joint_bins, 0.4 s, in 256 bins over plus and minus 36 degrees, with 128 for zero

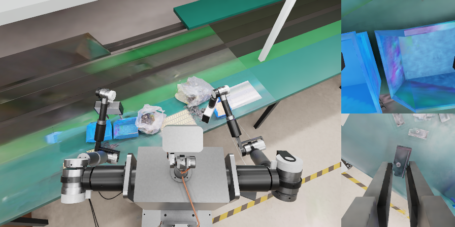R joints 135 -87 -111 -77 19 118 -41, 498 -208 67, 1 0 -100, 89 -46 1, 9. L joints -111 -88 103 -113 -10 130 -17, 473 408 132, 4 -1 -100, -2 -100 1, 82. Camera -172 22 1291, 50 2 -86, 1 -100 -1

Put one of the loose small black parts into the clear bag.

133 87 106 120 124 101 189 0 128 128 128 128 128 128 128 255
